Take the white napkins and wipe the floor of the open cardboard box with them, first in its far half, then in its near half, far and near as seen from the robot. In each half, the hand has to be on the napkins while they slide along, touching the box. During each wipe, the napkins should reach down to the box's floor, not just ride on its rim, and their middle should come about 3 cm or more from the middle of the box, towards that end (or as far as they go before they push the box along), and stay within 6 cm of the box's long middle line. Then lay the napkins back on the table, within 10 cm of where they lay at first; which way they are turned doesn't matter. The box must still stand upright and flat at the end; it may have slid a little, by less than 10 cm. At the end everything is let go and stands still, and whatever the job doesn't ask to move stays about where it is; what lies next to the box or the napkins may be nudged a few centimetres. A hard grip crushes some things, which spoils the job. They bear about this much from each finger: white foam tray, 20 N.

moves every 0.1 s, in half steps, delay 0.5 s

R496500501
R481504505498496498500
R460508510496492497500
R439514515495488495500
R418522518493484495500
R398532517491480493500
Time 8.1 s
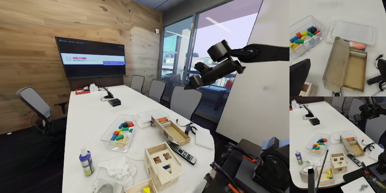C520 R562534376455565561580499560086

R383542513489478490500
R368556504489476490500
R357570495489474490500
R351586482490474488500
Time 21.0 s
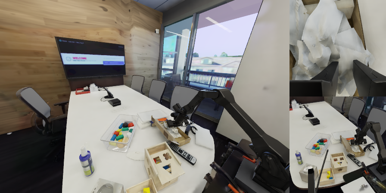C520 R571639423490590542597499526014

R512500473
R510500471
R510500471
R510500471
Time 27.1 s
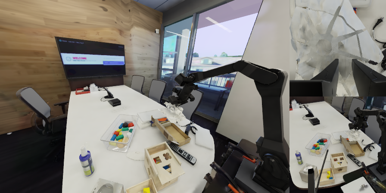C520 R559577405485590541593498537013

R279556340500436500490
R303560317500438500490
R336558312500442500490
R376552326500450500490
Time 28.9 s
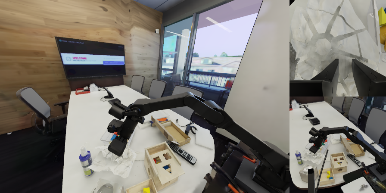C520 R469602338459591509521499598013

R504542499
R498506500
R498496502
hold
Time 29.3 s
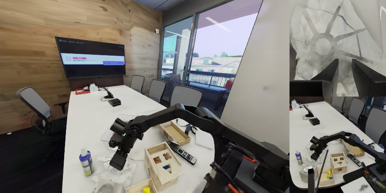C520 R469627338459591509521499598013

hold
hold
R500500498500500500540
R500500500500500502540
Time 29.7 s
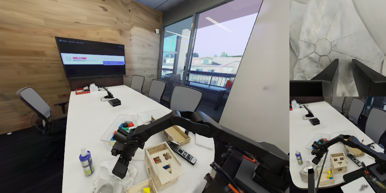C520 R470636338459591509521499598013

R500500502500500502535
R500500500500500500513
hold
hold
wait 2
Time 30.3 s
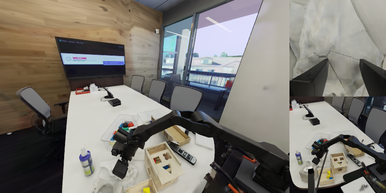C520 R470636338459591509521499598047

hold
R500480500
R500460500
R506434499
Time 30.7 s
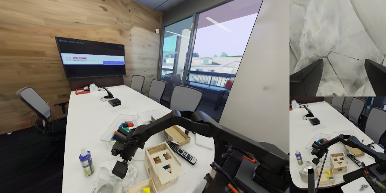C520 R470636338459591509521499598053

R510422498
R521418495
R527418494
R523436495
R517454496
R510474498
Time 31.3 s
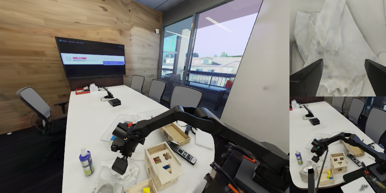C520 R471624338458590509521499598053

R506486499
R502494498
hold
hold
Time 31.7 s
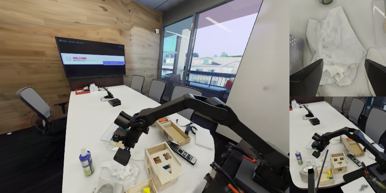C520 R475612337458590509521499598053

hold
hold
hold
hold
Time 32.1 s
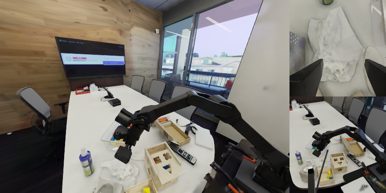C520 R476609337458590509521499598053

hold
hold
hold
hold
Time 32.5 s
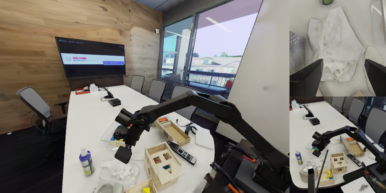C520 R476609337458590509521499598053

hold
hold
hold
hold
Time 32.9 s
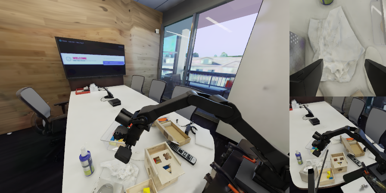C520 R476609337458590509521499598053

done
